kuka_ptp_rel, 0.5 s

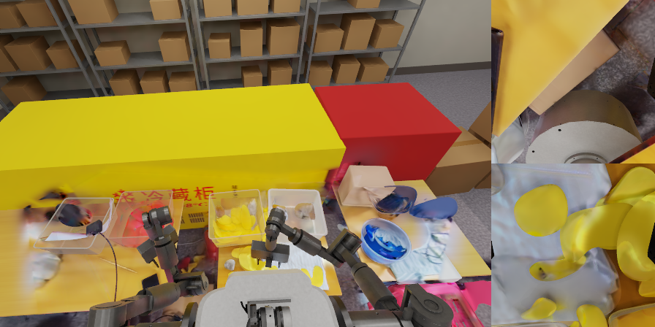R joints 154 -95 -145 -82 54 119 -100, 362 -66 92, 0 0 -100, 21 98 0, 94. L joints -117 -108 85 -115 29 141 -24, 400 425 132, -6 0 -100, 68 -74 -4, 94. Camera -106 33 1266, 70 -1 -71, -4 -100 -3

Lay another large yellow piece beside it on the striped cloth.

R: PTP_REL {A1 -0.07, A2 -8.19, A3 -0.04, A4 13.36, A5 -6.26, A6 -4.85, A7 -19.31}
R: GRIP(94.0)
